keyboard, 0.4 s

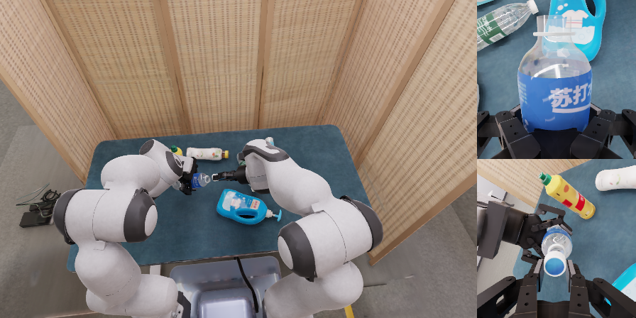R -73 1002 606, -82 53 21, 57 73 37, 27. L -183 1102 639, 43 90 7, -15 15 -98, 52. Camera 1252, 0 82 57, 100 -1 0

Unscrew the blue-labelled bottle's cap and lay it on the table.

R> d42 f14 w53 k11 e16 l6 x27 L> a33 r11 w2 k3 q2 l14 x39
